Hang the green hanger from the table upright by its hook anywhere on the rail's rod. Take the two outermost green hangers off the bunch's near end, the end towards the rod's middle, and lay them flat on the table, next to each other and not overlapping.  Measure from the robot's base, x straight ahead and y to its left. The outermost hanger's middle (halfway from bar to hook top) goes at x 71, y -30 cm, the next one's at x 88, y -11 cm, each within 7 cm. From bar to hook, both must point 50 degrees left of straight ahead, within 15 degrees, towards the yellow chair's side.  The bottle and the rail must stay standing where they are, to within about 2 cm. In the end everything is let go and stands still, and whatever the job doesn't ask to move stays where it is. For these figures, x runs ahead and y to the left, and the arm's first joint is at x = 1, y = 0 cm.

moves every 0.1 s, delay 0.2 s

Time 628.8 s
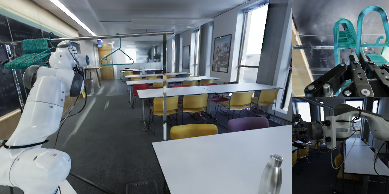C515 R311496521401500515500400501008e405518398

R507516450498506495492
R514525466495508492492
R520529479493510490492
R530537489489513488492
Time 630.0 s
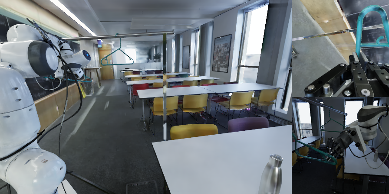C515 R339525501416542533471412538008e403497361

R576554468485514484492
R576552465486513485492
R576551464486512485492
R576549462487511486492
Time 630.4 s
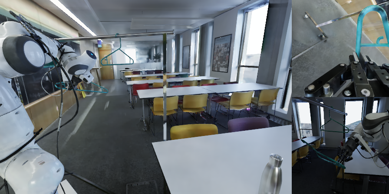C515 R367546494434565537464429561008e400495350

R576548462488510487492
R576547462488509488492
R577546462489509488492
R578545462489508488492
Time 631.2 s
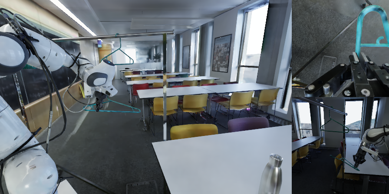C515 R420580469463589527467460585008e398495344

R583545469493505489492
R585546471494504489492
R587547473494503490492
R589548473494502490492
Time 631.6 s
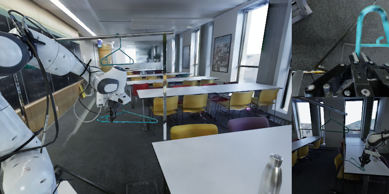C515 R443592456473594520473472592008e399495345

R590548474494502491492
R592548474494501491492
R592548474495501491492
R593547476495500492492
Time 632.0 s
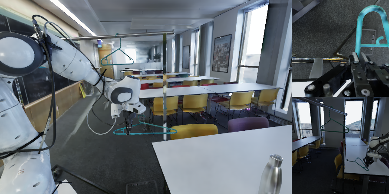C515 R469606442484598513479484596008e407495350

R595546477496500492492
R593546479496500493492
R590547479497499494492
R584546480498498495492
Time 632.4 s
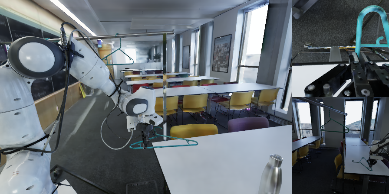C515 R498622425494600504485495599008e423497356

R580546480499497496492
R575544481500496497492
R572543481501496497492
R568542482501495497492
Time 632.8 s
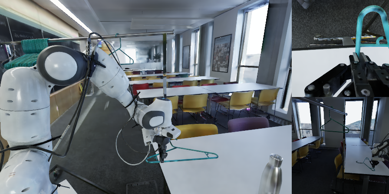C515 R519635411497600500489500599008e438503360

R566541482501495497492
R562540483502494497492
R560539484502494497492
R557538486502494497492
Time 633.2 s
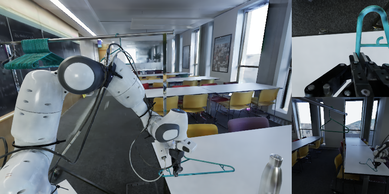C515 R533644400498600499490501599008e450509361

R554537489502494498492
R545537498502494498492
R536537506503494498492
R527533514503495497492
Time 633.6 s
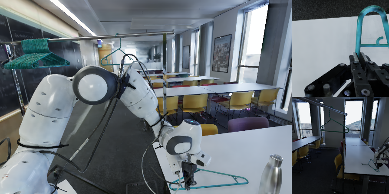C515 R547655388498600498489502599008e461517360

R521528518503495497492
R518519520503495497492
R517512520503495497492
R515508519503495498492
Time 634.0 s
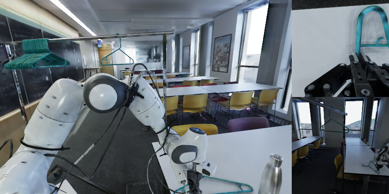C515 R550662386498600498489502599008e466522360

R514506519503495498492
R513506519503495498492
R513506519503495498492
R511506517503496498492
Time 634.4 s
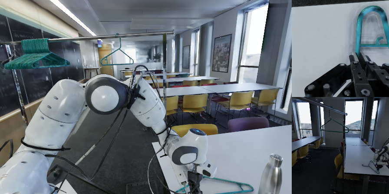C515 R551664386498600498489502599008e467524361

R508505514502498498492
R505504508
R502501503
hold
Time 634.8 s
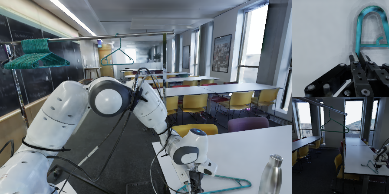C515 R554665390500600500485500599008e469526362

R499498498
R498498498
R498498498
R498498498
R498498498
R498498498
R498498499
R498498500
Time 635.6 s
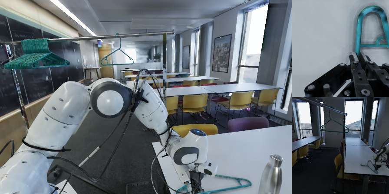C515 R555666391500600500485500599008e469527362

R497498500
R498498500
R498498499
R498498499
R497499499
R497499499
R498500499
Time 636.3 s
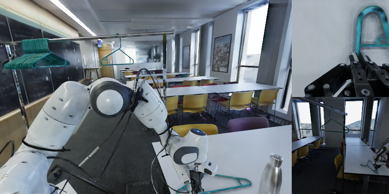C515 R555665391501600500485500599008e469526362

hold
R500500500500500500523
R500500500500500500523
R500500500500500500522
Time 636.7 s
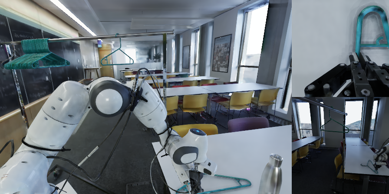C515 R554665391500600500485500599008e469526362

R500500500500500500513
R500494500500500501505
R500487500
R499471501
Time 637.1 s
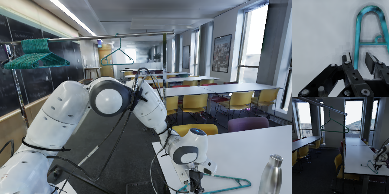C515 R554665391501600500485500599032e468525362

R496456501
R488448507500499502500
R480445512501498503500
R465455523502497505500
